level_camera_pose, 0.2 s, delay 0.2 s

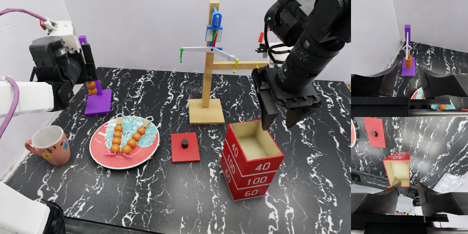R 206 332 343, -5 95 32, 99 0 16, 50. L -293 345 593, -15 15 98, 99 -1 16, 61. Camera 552, -1 68 73, 100 2 0
R552583336495595532599500516050 L427586398485515598599499516061

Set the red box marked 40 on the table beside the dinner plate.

R552589335495595532599499517030 L427586398485515598599499516062
